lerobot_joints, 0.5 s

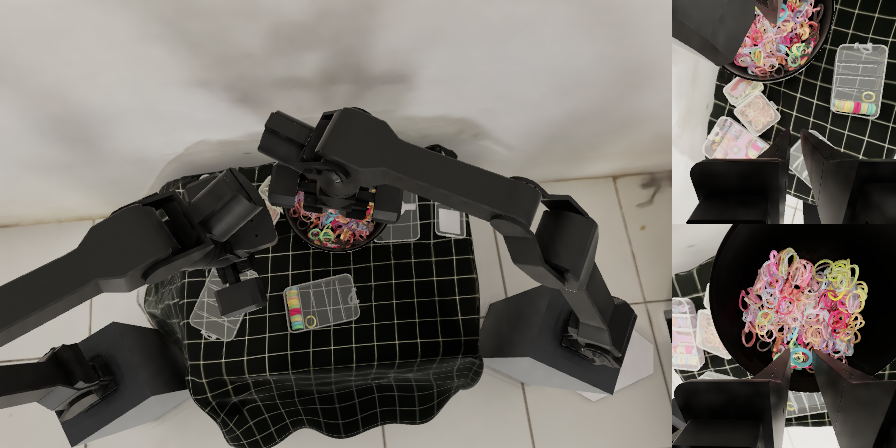R joints -1 128 119 -76 -2 72, 227 -8 94, 2 8 -100, -22 -97 -8, 16. L joints 4 84 66 -52 -1 19, 172 122 122, 19 -28 -94, -96 -24 -12, 10. Camera -2 6 829, 27 -2 -96, -9 -100 0
{"right_j1.pos": -1.1, "right_j2.pos": 128.2, "right_j3.pos": 119.1, "right_j4.pos": -76.5, "right_j5.pos": -1.6, "right_j6.pos": 72.3, "right_grip.pos": 18, "left_j1.pos": 3.6, "left_j2.pos": 84.3, "left_j3.pos": 66.2, "left_j4.pos": -51.9, "left_j5.pos": -0.6, "left_j6.pos": 18.8, "left_grip.pos": 11}

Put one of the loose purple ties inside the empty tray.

{"right_j1.pos": -3.5, "right_j2.pos": 123.2, "right_j3.pos": 115.2, "right_j4.pos": -77.9, "right_j5.pos": -1.7, "right_j6.pos": 70.8, "right_grip.pos": 0, "left_j1.pos": 2.4, "left_j2.pos": 87.6, "left_j3.pos": 72.0, "left_j4.pos": -54.2, "left_j5.pos": -0.5, "left_j6.pos": 17.7, "left_grip.pos": 12}
